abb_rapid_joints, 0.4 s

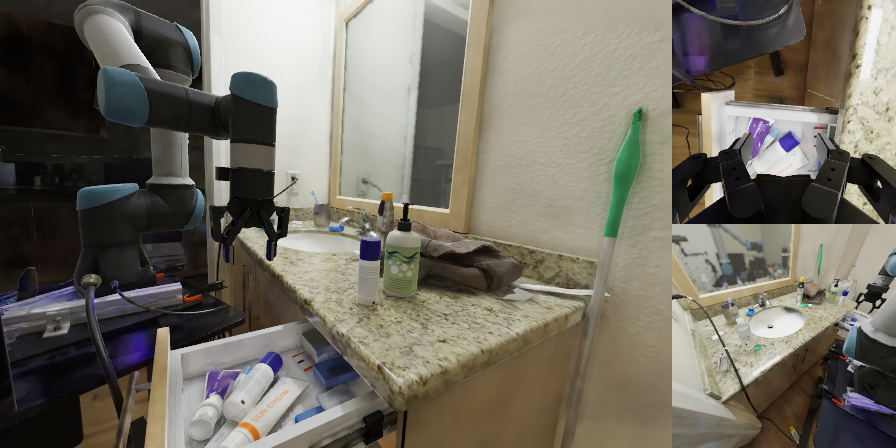R joints -274 -89 124 -122 -90 193, 427 102 78, -4 -1 -100, 29 96 -2, 64. Camera 846 -189 217, -61 78 -15, 79 62 4
MoveAbsJ [-274.1,-89.5,123.6,-121.9,-90.4,193.0], vmax, fine, tool0;
g_MoveTo 63.7;

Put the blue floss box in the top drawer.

MoveAbsJ [-272.7,-91.0,123.0,-120.3,-90.2,191.3], vmax, fine, tool0;
g_MoveTo 63.8;
